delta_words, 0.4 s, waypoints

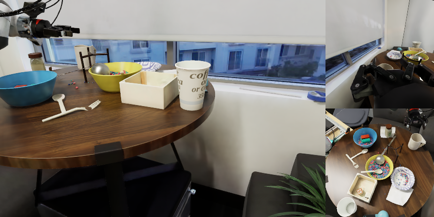R -365 87 960, 99 13 2, 2 4 -100, 88. Camera 245, -1 42 91, 100 2 0

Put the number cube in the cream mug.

R right 53 up 5 near 68 tipaway 6 cw 7 tipleft 12 close 40
